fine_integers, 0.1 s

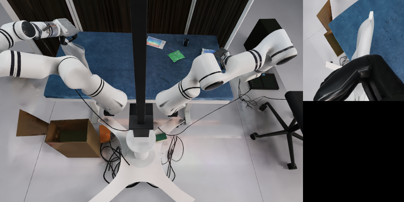R 370 -455 134, 3 -11 -99, 87 50 -3, 52, tips -19 89 125, -31 132 143, -33 83 89, -45 83 72, -61 80 64. L 313 379 317, -1 25 -97, 85 -50 -14, 6, tips -1 99 108, 17 110 138, 23 84 90, 37 81 76, 53 79 68. Camera -391 -16 955, 51 -3 -86, 1 -100 4
36975,-45505,13392,15261,26508,-1250,5198,-1854,8936,12517,-3142,13247,14296,-3259,8289,8864,-4517,8344,7218,-6129,8002,6390,31301,37910,31725,-25351,-14291,-1675,610,-85,9855,10845,1702,11038,13832,2320,8392,8971,3713,8110,7555,5345,7872,6819

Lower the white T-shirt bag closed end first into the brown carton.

36998,-45523,13408,15252,26491,-1241,5813,-1852,8943,12509,-3143,13212,14292,-3259,8289,8864,-4516,8344,7215,-6125,8002,6384,28977,40744,31646,-24735,-15396,-1544,0,-72,9839,10910,1701,11020,13823,2320,8392,8971,3713,8111,7553,5345,7873,6819
